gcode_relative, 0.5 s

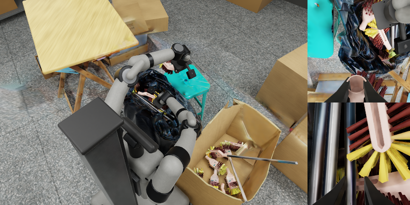R 400 304 509, 3 49 -87, 99 12 10, 19. L 497 242 787, -1 27 -96, -99 15 5, 13. Camera -227 -322 1695, 42 43 -80, 72 -69 0

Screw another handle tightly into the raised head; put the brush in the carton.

T1 G91 G1 X0.0 Y1.0 Z-9.6 A0.0 B0.0 C0.0 S21.0
T2 G91 G1 X0.0 Y0.0 Z0.0 A0.0 B0.0 C0.0 S8.9
